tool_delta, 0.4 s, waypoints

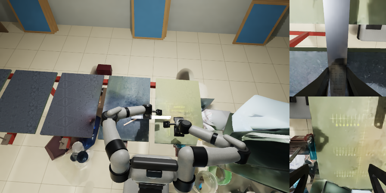R 247 1160 392, 0 100 2, 5 -2 100, 89. L 40 1254 527, 3 100 2, -2 2 -100, 25. Camera 1296, 1 87 49, 100 -1 0

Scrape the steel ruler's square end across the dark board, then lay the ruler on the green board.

L532532512499501504494
